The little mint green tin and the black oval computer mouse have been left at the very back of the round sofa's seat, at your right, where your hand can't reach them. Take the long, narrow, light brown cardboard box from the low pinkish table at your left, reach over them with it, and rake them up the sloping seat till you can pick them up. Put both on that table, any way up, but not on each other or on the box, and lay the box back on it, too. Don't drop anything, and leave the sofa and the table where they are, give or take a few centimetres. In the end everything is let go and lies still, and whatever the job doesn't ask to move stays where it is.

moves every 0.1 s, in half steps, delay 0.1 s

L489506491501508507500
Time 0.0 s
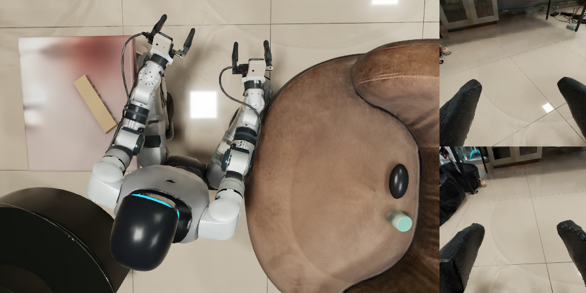C598 R509778291493524597599515504075e502743207 L460768304545525586588501453075e423748221

L479510483505514515500
L455520462509530534500
L441526445512544549500
L425528431514554560500
L428528424511560561500
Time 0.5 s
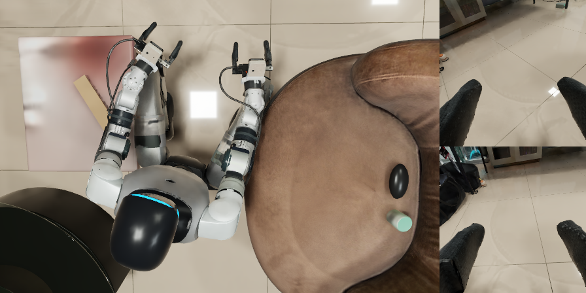C598 R509778291493524597599515504075e502743207 L448774294557536574571525434075e411748217

L423526420510562563500
L418526418508560564500
L414524416503560564500
L410522414501560564500
L407522413500560563500
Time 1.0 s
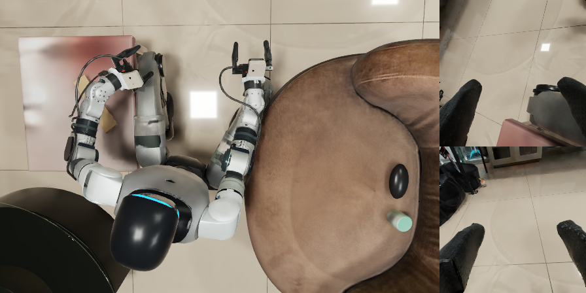C598 R509778291493524597599515504075e502743207 L429781275562564546513549414075e392739211

L403522411497558564500
L400520412493560562500
L398520413491560562500
L393518414488562560500
L388518411485562561500
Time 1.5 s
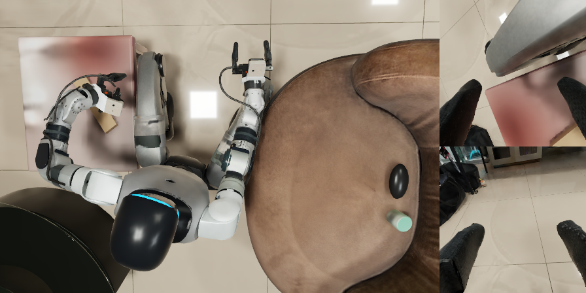C598 R509778291493524597599515504075e502743207 L409786253540590515450535421075e382726209

L389514414484560558500
L392512417483558556500
L416504441487544540500
L434502461491532531500
L459500483497514518500
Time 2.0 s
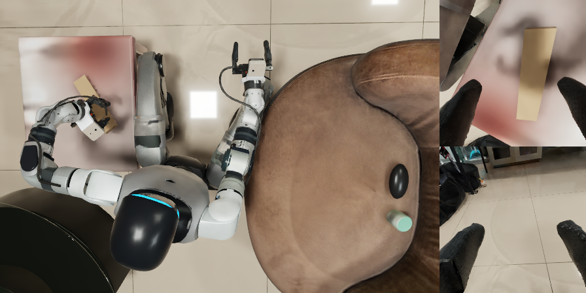C598 R509778291493524597599515504075e502743207 L390788237509599494416505446075e379717208

L472498495500504511500
L480496500
L481496503
L483496504
L482496506
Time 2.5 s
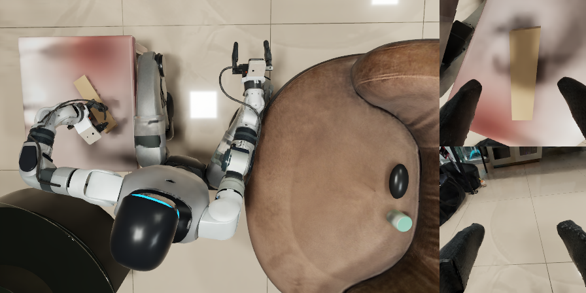C598 R509778291493524597599515504075e502743207 L389789236506599492414502449075e378716208

L484496506
L490498504
L495500502
hold
hold
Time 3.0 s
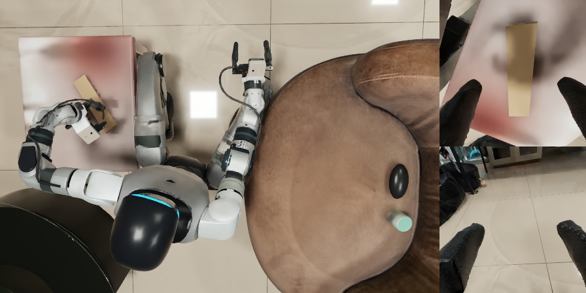C598 R509778291493524597599515504075e502743207 L387788236505600493415501448075e378716208

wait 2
L494510508503500503500
L487522514508502506500
L474548526516502513500
L463570536521502517500
L460578538520500519500
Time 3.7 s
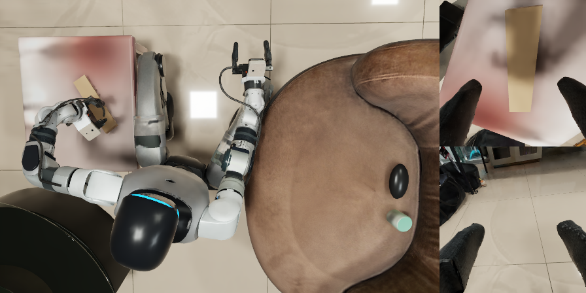C598 R509778291493524597599515504075e502743207 L385795242500600504414502448075e380721209

L459580526516500520500
L467574510507502514500
L477568503501502509500
L483554495496502505500
L486544487496502505500
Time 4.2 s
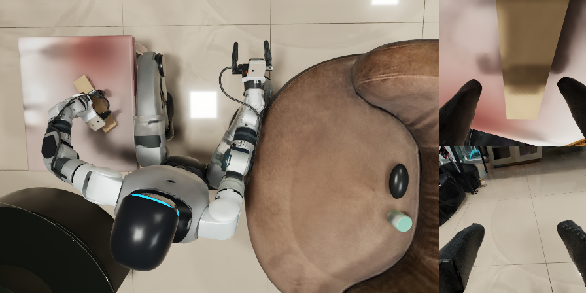C598 R509778291493524597599515504075e502743207 L380810248494599513415501448075e387731214

L487528486496502505500
L493516491497504503500
L496508494497504503460
L500506494497502501460
L502504494497502501460
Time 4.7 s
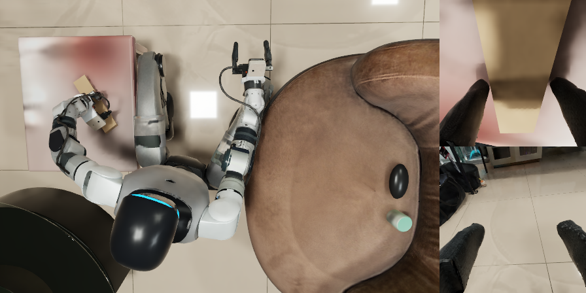C598 R509778291493524597599515504075e502743207 L379814247492599512415499448049e390734217

L502504494497502501460
L502504494497502501460
L502504494498502499460
L502502494498502499460
L502502494
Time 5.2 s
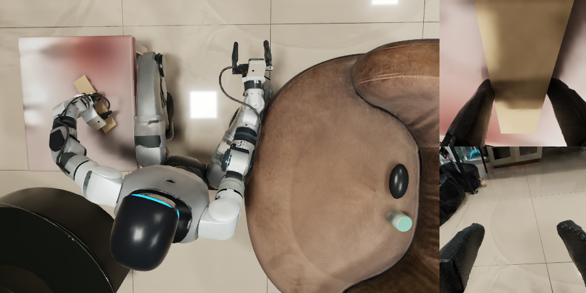C598 R509778291493524597599515504075e502743207 L379814247492599512414499448047e389734217

L502502496
L502502496
hold
L500488500
L499474502
L513444514501498492490
L529418538508496482490
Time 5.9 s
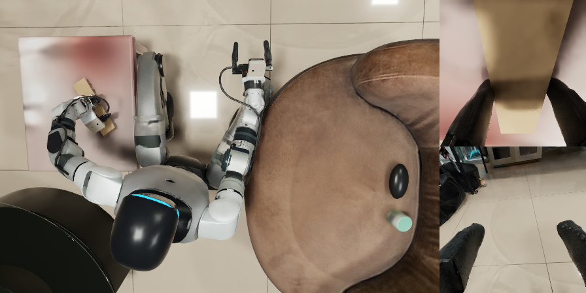C598 R509778291493524597599515504075e501743207 L378811245491599508414496450047e387731216

L566404560516496463490
L597404569518494447490
R500496496503498499494 L623406574520494437490
R499492491505498498494 L632408573521492435490
R498476480510496496485 L640412574524492434490
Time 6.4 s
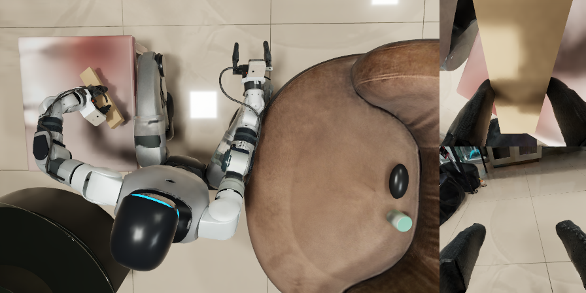C598 R510779289493524597599514504069e501745204 L396794255523596516420528447046e384726215

R495462470516492494488 L641414572525492435490
R489442454524488490491 L645418568526494437490
R487426444527484487500 L646418566526492439490
R485416433529484488500 L646416561525492441490
R482412429530482491500 L645414559525492441490
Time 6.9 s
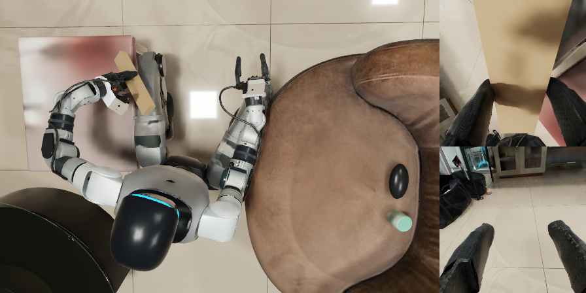C598 R508770277487511598599507512055e500751189 L428781266560574530443566450046e388732216

R481414427527482492500 L642412554524494443490
R482414423526482496500 L642410549523494445490
R481418421525482497500 L640410539523496447490
R483420417522482499500 L639410537522496448490
R487424418520484500500 L635408531522496453490
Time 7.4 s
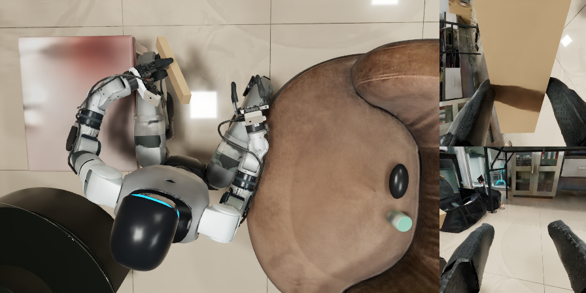C598 R504756261475497597597500525055e499752173 L457769274580545539473586458046e399741219

R488424421519486501500 L634408526522496453490
R491442440514488502500 L628408521523496455490
R494458456511492500500 L620410518522496459490
R501478477506496500500 L590430514515496469490
R504490486 L563444509512496477490
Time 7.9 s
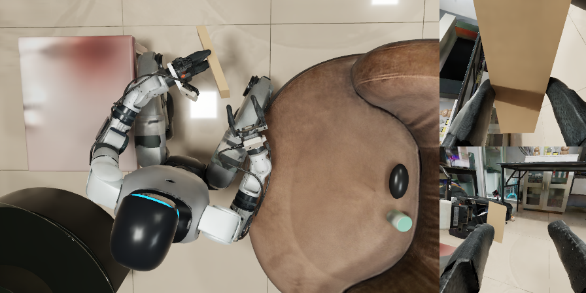C598 R501743248465487593594497535055e499750162 L488752278588510545505595470046e416746223

R506496492 L531460509508498486490
R505498493 L515466506508500490490
R505500493 L507470505508500492490
R507502494 L507470503508500492490
R504502495 L507468503506502492490
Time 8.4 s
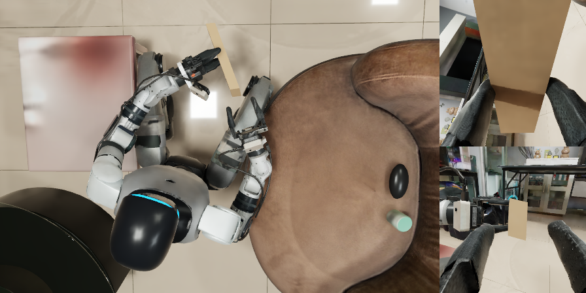C598 R502743247465486593594497535055e499749161 L491751279588507547508595471046e420747225

L507468503505502493490
L506474500503502493490
L502482501502500494490
L501488503
L501490503
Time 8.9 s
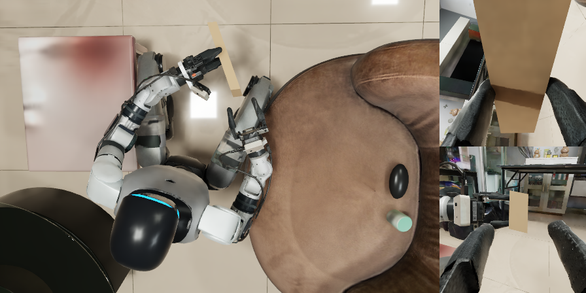C598 R502743247466486593594497534055e499749161 L492748279589504546510596473046e420746225

L499496502
hold
hold
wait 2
R497500512
R493500523500502500500
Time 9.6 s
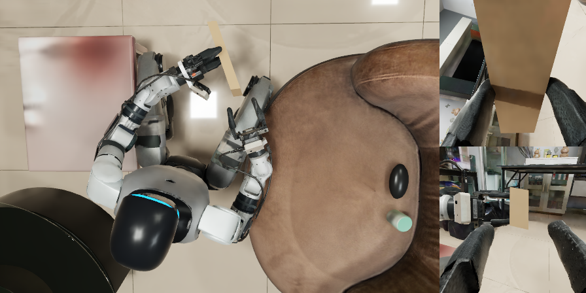C598 R502743247466486593594497534055e499749161 L492747279588503546510596473046e421746225

R484504543
R478508558499502502500
R477506560
R479506556
R482506542
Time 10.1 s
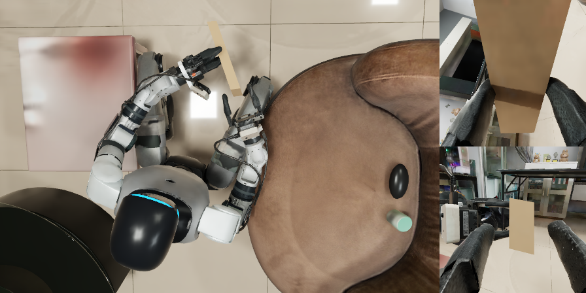C598 R498741258466483592594497534055e499752169 L492747279588503546510596473046e421746225

R486506533
R489506521
R492504514
R494504508497500501460
R495502507498500499460
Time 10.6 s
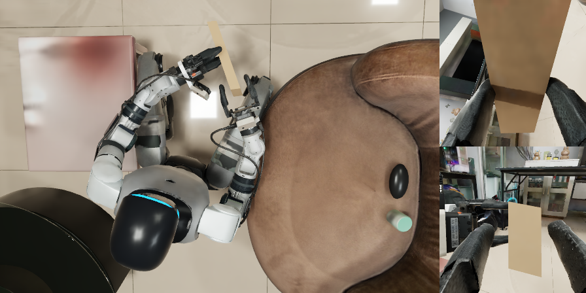C598 R497742262466484593594497534040e499752174 L492747279588503546510596473046e421746225

R493502506498500499460
R496500505500502500477
R496500505500502500477
R498500506500500500478
hold
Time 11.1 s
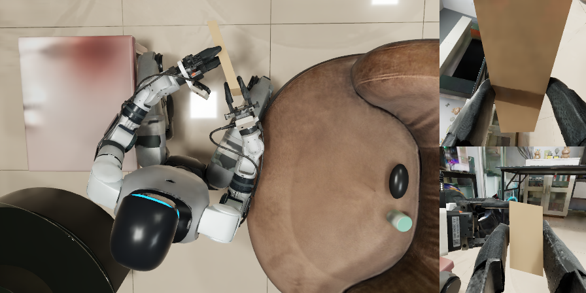C598 R496742262466485593594497534023e499752174 L491747279588503547511596473046e420746225

L503500497
L504500495
L504500495
L504500495
L504500495
L502500496
L502500496
L503500497
L503498497
hold
L501500498500500500529
L501500498500500500529
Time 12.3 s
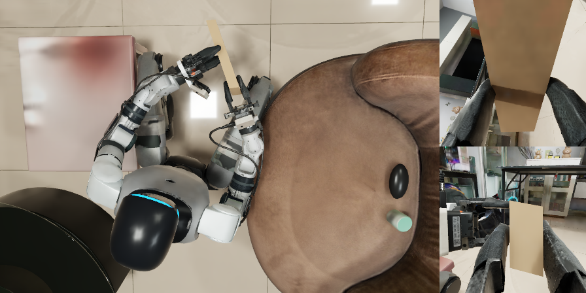C598 R496742262466485593594497534023e499752174 L491747279588504547510596474051e420746225

L499500502500500500523
R493492495 L489506515497492501505
R495492496 L490506513497494501500
R497492497 L493504510
R499496497 L495502507
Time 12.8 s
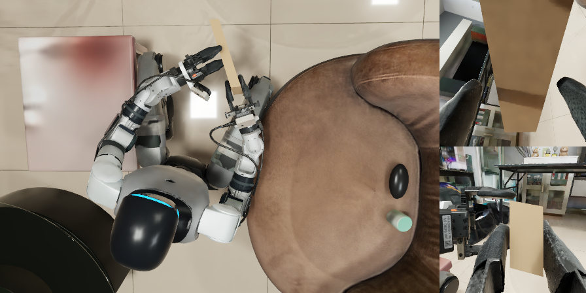C598 R497742263467486593594497533023e499752174 L492747278589503546510596474074e420746225

L484500497
L471498488
R516500492500502494490 L447496471
R535500484498502488490 L430492460
R577498467497506475490 L440488462
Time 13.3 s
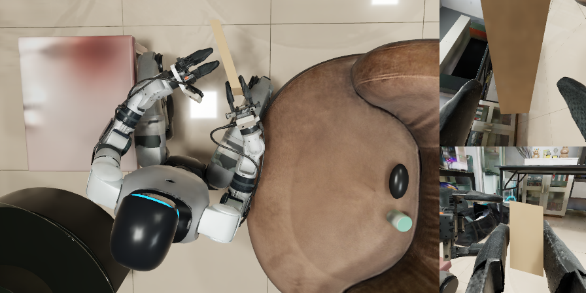C598 R499742261467486593594494533023e502751172 L483749275588505547510596472074e415747221

R609498453496508464490 L458484471
R633492437494510458490 L480488485
R641488427492510458490 L490494492
R642484416487514458490 L498498495
R640478409487518460490 L497500497
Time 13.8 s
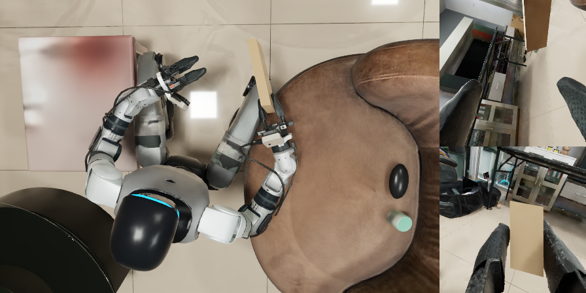C598 R524742247468504595589467531023e513745164 L478747272588503547511596474074e409748216

R634472403483520463490
R635468396480522465490
R633464391475526466490
R632460388475530468490
R634462389473536467490
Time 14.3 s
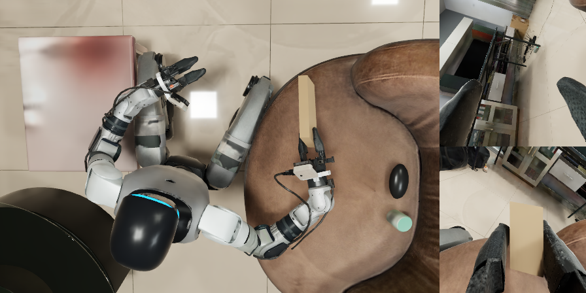C598 R550739224484529594582450529023e521733154 L477747271589503546511596473074e409748216

R639462392471542466490
R649468400466548466490
R654472407464552467490
R661482416463560469490
R665490422461566473490
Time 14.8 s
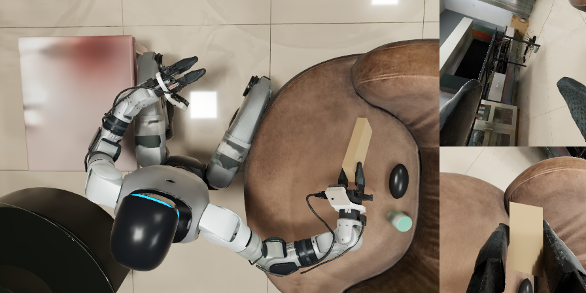C598 R580735205522553582576438520022e527721152 L477747271589503546511596473074e409748216

R657500425461570479490
R645510424458572487490
R607514432466560494490
R575512440473548497490
R540508456483528499490
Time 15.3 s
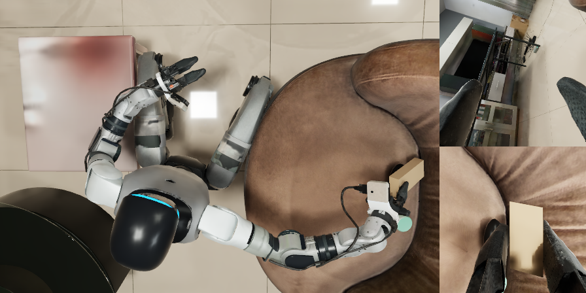C598 R605738194555567550576435505022e534712160 L477747271589503546511596473074e409748216

R523496471491516496490
R514486482496510494490
R514480488499506493490
R512480492500506494490
R513480490500506496490
